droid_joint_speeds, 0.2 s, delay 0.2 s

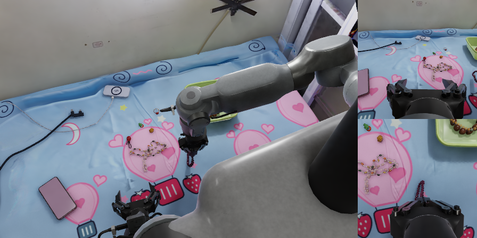R joints -1 67 -66 92 150 -2 75, 362 0 59, 0 0 -100, -18 -98 0, 4. L joints 111 -75 -32 -125 -9 20 0, 302 218 130, 81 -11 -57, -13 -99 1, 89. Camera -52 227 1041, 49 -21 -85, -39 -92 0

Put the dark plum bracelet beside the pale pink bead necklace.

[-0.02, 0.02, -0.01, -0.08, -0.02, -0.04, -0.05, 1.00, 0.00, 0.00, 0.00, 0.00, 0.00, 0.00, 0.00, 0.00]
